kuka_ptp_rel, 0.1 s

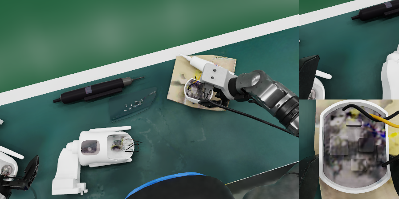R joints -37 -69 41 6 42 25 40, 291 -195 31, 32 48 -82, 82 -57 -1, 62. L joints -1 50 53 -40 -7 82 -71, 227 277 159, 74 -29 -60, -35 -94 2, 82. Camera 109 18 691, 29 -9 -95, -28 -96 0

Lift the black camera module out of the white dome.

R: PTP_REL {A1 -0.21, A2 -1.63, A3 -0.84, A4 -1.84, A5 1.40, A6 1.49, A7 0.45}
R: GRIP(21.1)
L: PTP_REL {A1 -0.81, A2 -0.40, A3 0.23, A4 -0.31, A5 -0.78, A6 1.32, A7 -0.14}
